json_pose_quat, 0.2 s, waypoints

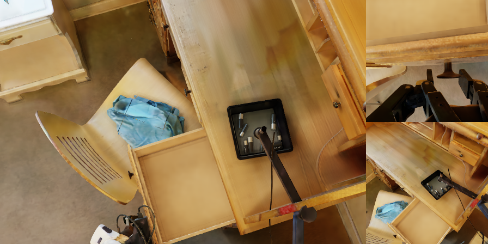R 328 72 -110, 25 -36 -90, -96 0 -27, 39. Camera 290 -54 1265, 24 -7 -97, -28 -96 0
{"arm": {"position": [0.328, 0.072, -0.110], "rotation": [0.036, 0.670, -0.707, 0.223], "gripper": 0.039}}

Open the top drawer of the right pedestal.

{"arm": {"position": [0.327, 0.073, -0.106], "rotation": [0.042, 0.674, -0.703, 0.224], "gripper": 0.064}}
